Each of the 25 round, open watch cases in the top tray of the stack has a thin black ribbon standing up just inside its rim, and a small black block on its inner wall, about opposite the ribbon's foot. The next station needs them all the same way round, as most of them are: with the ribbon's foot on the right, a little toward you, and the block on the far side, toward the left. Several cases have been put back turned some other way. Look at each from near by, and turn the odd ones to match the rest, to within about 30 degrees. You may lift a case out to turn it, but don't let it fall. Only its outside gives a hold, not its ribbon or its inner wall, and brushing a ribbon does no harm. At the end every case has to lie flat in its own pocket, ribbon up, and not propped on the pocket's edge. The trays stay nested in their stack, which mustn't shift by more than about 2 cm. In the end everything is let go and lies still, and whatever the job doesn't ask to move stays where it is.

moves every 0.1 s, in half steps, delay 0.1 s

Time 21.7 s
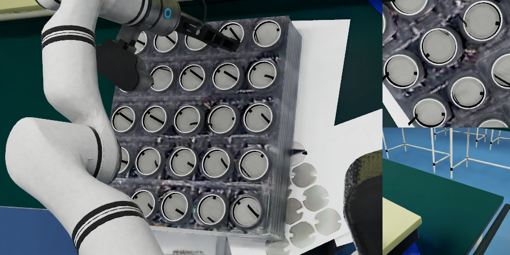C560 R548686375460558571587499550062e570674281 L418703357518597518422504562054e407625290

L555506513505518497500
L566506517505520497500
L546504513503514499500
L529514507505516497500
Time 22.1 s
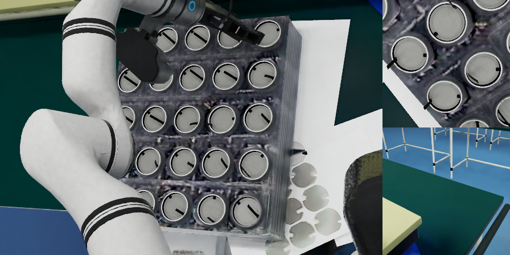C560 R548686375460558571587499550062e570674281 L429704360522596518430503571054e410627292

L520524504505518497500
L516526503503514497500
L517520506503510497500
L515514505503508499500
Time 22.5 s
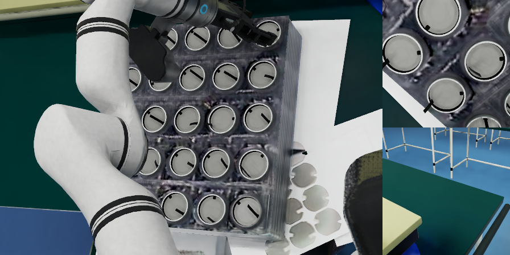C560 R548686375460558571587499550062e570674281 L432709360526595518438502578054e412629293

L508512501503506499500
L504512501503506499500
L500516500503506499500
L502514501503506499500
